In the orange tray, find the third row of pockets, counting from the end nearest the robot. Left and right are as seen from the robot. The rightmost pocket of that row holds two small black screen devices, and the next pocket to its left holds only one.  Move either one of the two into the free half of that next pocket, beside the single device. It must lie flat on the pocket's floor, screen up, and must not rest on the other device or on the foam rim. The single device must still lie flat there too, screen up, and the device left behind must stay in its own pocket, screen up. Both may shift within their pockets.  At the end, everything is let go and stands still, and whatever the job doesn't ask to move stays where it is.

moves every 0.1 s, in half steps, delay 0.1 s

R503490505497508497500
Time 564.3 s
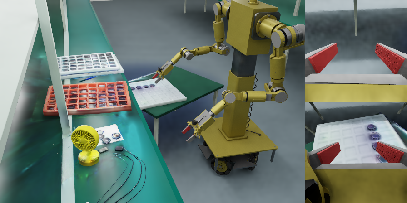C530 R502765806430570485480502598084e637704841 L546763601428568483479502598085e685704627 E500534

R508480508492514492500
R509476506490516492500e487498522
R507480506491514494500e486496534
R508480508493512494500
R508476508490514492500
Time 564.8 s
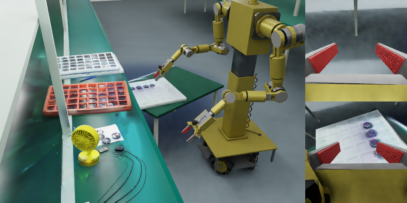C530 R504761808433574489493508599084e635704843 L546762600428567483479502598085e685704626 E500534

R509476506490516492500e491500496
R507480506491514494500
R507480506491512494500
R508478508489516494500
R508476508489516494500
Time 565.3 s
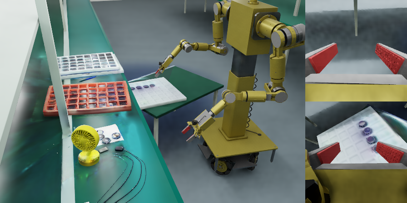C530 R506755811437577492507516598084e632704840 L546762601428567483479502598085e685704626 E500534

R507480506491512494500
R505480505491514494500
R509478506490516492500
R509476506490516492500
R505480505491514494500
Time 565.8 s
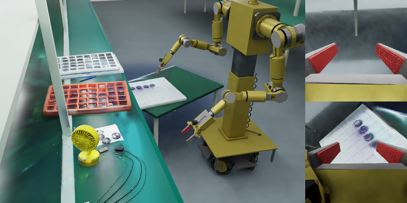C530 R509749814442581494522523595084e629703835 L546762601428567483479502598085e685704626 E500534

R505480505491514494500
R508478508490516492500
R507474506490516492500
R505480505491512494500e482496500
R505480505491512494500e483496502
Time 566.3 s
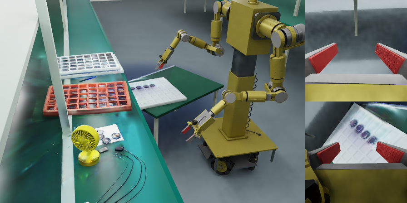C530 R511743816448585495537528588084e623702830 L546762601428567483479502598085e685704626 E500534

R508478510492516492500
R507474508489516494500
R507480504491512494500
R507480506491514494500
R507478508491516494500e476492499
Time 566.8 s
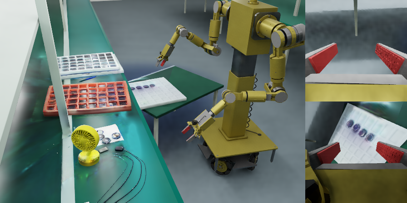C530 R513737819453588495551531580084e617701829 L546762601428567483479502598085e685704626 E500534

R507476508492516492500e473492500
R507480506491512494500
R505480505491512494500
R508480508490516492500
R507476506489516494500
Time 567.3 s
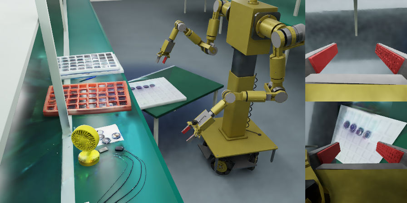C530 R515731822459591494564533570084e610698827 L546762601428567483479502598085e685704626 E500534

R505480505491514494500
R505480505491514494500
R507478506492516492500e473488500
R507476506490516492500e471486500
R505480507491512494500
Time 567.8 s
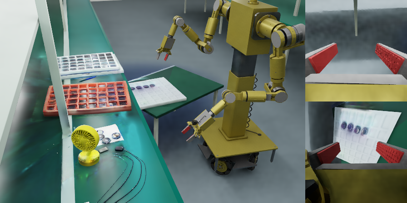C530 R518725823465593492575533557084e603695824 L546762601428567483479502598085e685704626 E500534

R505480505491514494500
R508478508492516492500
R507476508491516494500
R505482503491512494500
R507482506491512494500
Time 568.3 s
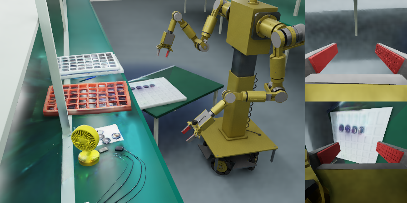C530 R520719827470595490584532543084e596690823 L546762601428567483479502598085e685704626 E500534

R507478508490516492500
R507476506490516492500
R505480505493512494500
R505482505493514494500
R507478508489516494500
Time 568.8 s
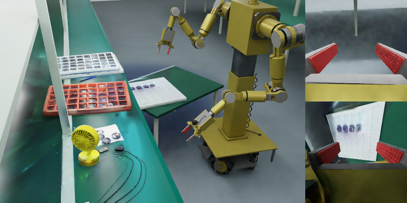C530 R522714828475596486591528529084e589685821 L546762601428567483479502598085e685704626 E500534

R507476508490516492500
R505482505491514494500
R505482505491512494500
R509480506492514492500
R507476508492516492500
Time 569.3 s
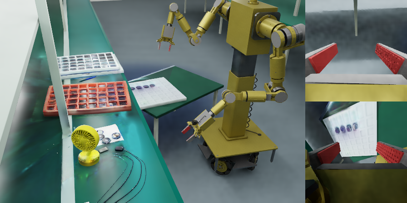C530 R524708831480596481596523514084e583680821 L546762601428567483479502598085e685704626 E500534

R505482505491514494500
R505482505491514494500
R508478508492516492500
R507476508490516492500
R505482505491512494500
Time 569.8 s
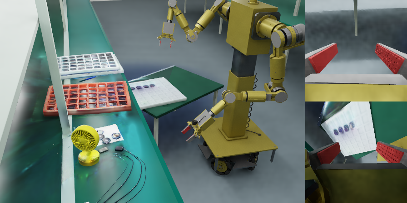C530 R527702833484596476599516498084e577673821 L546762601428567483479502598085e685704626 E500534

R505482505493512494500
R507480506492516492500e479470491
R507478508490516492500e477466491
R505480505491512494500
R505480505491514494500
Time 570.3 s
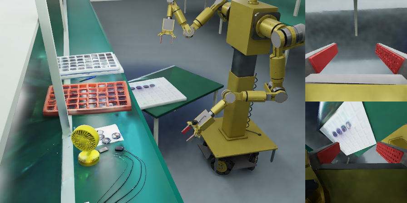C530 R529696836487595470598508484084e572666821 L546762601428567483479502598085e685704626 E500534

R507478506492516492500
R507478508492516492500
R507482508491512494500
R502492502494506499500
Re497492487
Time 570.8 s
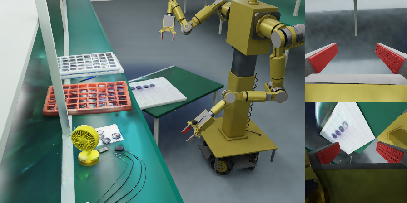C530 R531690838489593465596500472084e568660823 L546762601428567483479502598085e685704626 E500534

R501504496e499494487
R499502496
hold
hold
hold
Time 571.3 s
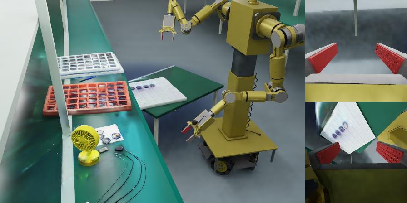C530 R531690838489593464596500471084e567659822 L546762601428567483479502598085e685704626 E500534

B505502504
B510504507
B514506509
B517507510
B518507511
B518507511
